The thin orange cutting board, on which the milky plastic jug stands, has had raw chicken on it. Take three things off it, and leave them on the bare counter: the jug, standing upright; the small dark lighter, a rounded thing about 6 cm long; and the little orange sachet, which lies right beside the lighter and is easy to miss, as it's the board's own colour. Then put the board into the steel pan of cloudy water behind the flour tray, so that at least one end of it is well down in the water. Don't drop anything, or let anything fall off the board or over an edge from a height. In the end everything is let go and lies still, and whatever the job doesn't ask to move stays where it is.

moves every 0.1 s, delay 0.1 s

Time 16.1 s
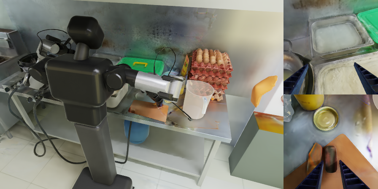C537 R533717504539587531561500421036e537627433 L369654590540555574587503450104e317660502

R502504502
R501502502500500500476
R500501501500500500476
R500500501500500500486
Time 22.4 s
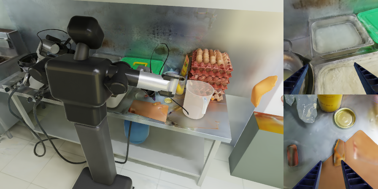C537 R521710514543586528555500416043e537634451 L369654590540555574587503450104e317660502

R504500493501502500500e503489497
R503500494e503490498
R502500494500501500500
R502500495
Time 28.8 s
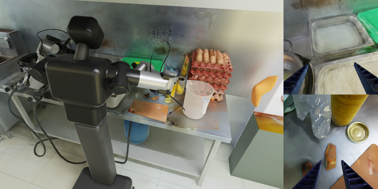C537 R525709529544586527553500415044e535635460 L369654590540555574587503450104e317660502

hold
R502498488503503507506
R504496475505505514506
R507495468505506516510
R505495469506507517507
R505496469506507517510
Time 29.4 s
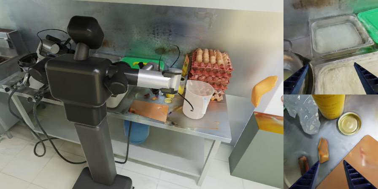C537 R526707520528591531545516412054e538621447 L369654590540555574587503450104e317660502

R506496467505506516506
R507497465504507515510
R506498463505507515507
R507501457505508513513e480457499
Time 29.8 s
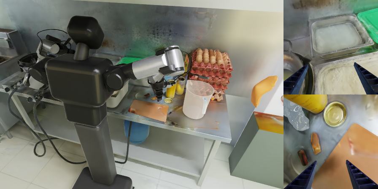C537 R527705509509592538531534411066e535591439 L369654590540555574587503450104e317660502

R508501455505510510509e489484475
R505500467505508507505
R501500470507508505511
R502502465507510504511
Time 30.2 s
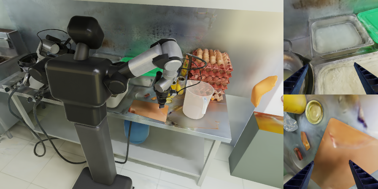C537 R530705494502589545517544412079e529582433 L369654590540555574587503450104e317660502

R500502462509511505506e485515441
R500503458509511508511e486505460
R497504471508508505510e493501483
R503505472506509501506
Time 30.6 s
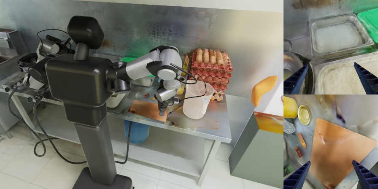C537 R530705482502585553504553415094e526584419 L369654590540555574587503450104e317660502

R500503472507509502500
R503514463505509503505
R503521469504506502505
R502519477502504501500
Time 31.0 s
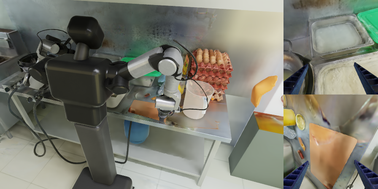C537 R531708472507579562493562422100e529585425 L369654590540555574587503450104e317660502

R501517485
R501517492501500500500
R501515495
R501512495
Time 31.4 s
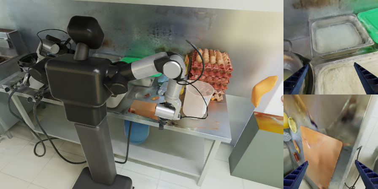C537 R531715467507577563491564423101e534593429 L369654590540555574587503450104e317660502

R501510496
R500508497
R500507497
R500506497
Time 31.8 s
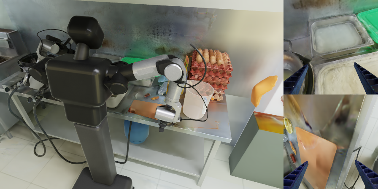C537 R531718466507577563491564424101e535598430 L369654590540555574587503450104e317660502

R500506497501500500500
R500506498
R500505497
R501503498
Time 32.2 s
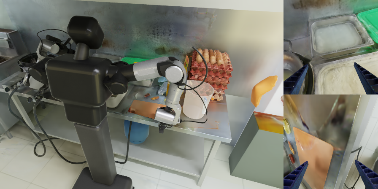C537 R531720466507576564491565424101e536601431 L369654590540555574587503450104e317660502

R500501498
hold
hold
R500510502500506500500
R500519505500511500500
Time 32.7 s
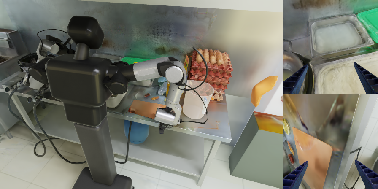C537 R532722465509576564490565424101e537602431 L369654590540555574587503450104e317660502

R496518505500507501500
R498514504
R501512504
R501512504e500511495
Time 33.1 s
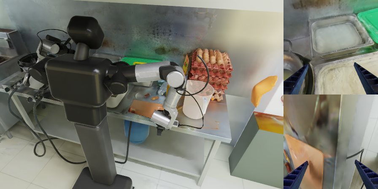C537 R532728467514577563484564425101e538610433 L369654590540555574587503450104e317660502

R500509497506500499500e499521490
R497509488511501498500
R495509482512501497500
R495509482511500497500
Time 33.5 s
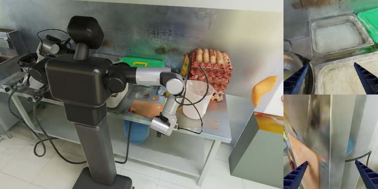C537 R532731467516567572485574435103e537619429 L369654590540555574587503450104e317660502

R496508482511500498500e488534476
R496508482512500498500e483533472
R499508483512500497500
R498507485512500496500
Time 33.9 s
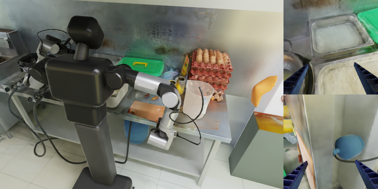C537 R530732462518551584488586451103e532634421 L369654590540555574587503450104e317660502

R498507485512500496500
R497507486512500497500e465531468
R500497491511500497471
R504487494510501496471
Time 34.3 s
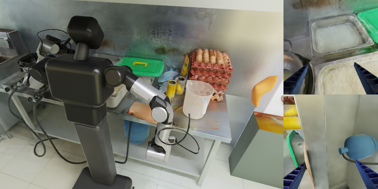C537 R528733458519532593492595469098e521647412 L369654590540555574587503450104e317660502

R504483498510501496460
R504481499510502496468
R506478501511502496460
R506478501512501497467
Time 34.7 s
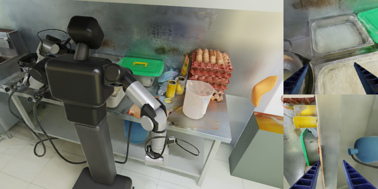C537 R528726458520517596496599484044e512650402 L369654590540555574587503450104e317660502

R507487499507502497481
R509496497501503497495
hold
hold
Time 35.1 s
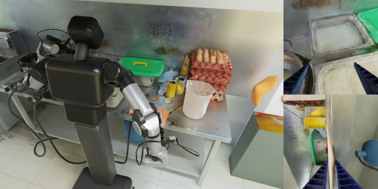C537 R529721458522509597498600491019e504652398 L369654590540555574587503450104e317660502

hold
hold
R502500504
R502501508
R502500506501500500482
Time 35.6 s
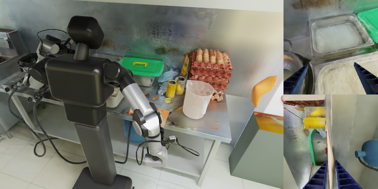C537 R529722459522509597498600491019e505652398 L369654590540555574587503450104e317660502

R501499503501500500482
R500500501500500500494
R499502500
R500502499
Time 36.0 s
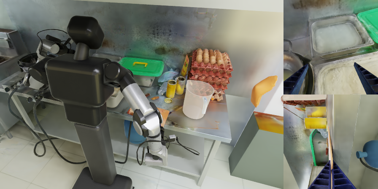C537 R530721460522508597499600492005e505652398 L369654590540555574587503450104e317660502

R500502499
R500488498501500500496
R499474498502500500496
R499466498504500500497e497474481
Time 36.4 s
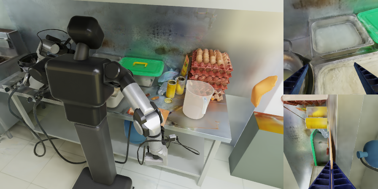C537 R530718459522508597499600492004e505649397 L369654590540555574587503450104e317660502

R499463499505499500498e492476481
R502475500504501499498
R501490502
R499496502
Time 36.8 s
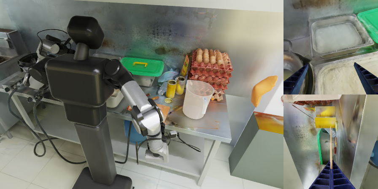C537 R529709459522505597499600495003e504641391 L369654590540555574587503450104e317660502

R500497502
R500497502
R500497502
R500497501
R500498501
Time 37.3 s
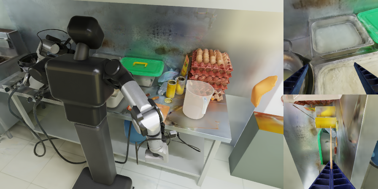C537 R529708459522504597499600496003e504641391 L369654590540555574587503450104e317660502

hold
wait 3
R501478510501498500498
R501457519501497500498
R501447523502496499498
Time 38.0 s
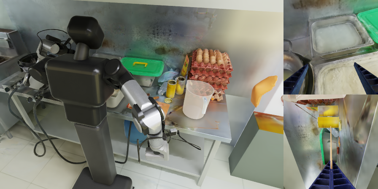C537 R530702462521503598499600497003e506636391 L369654590540555574587503450104e317660502

R499448523502496500498e506454495
R498452527501497500498e503458496
R496455530501497499498
R492468532501497500498
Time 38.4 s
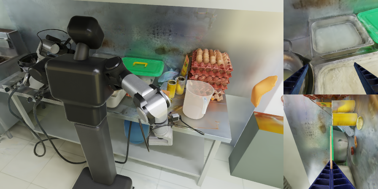C537 R530682472517500599500600500003e510619390 L369654590540555574587503450104e317660502

R491480532
R490485531500498500498
R489487532
R489489533500498500498e501499501
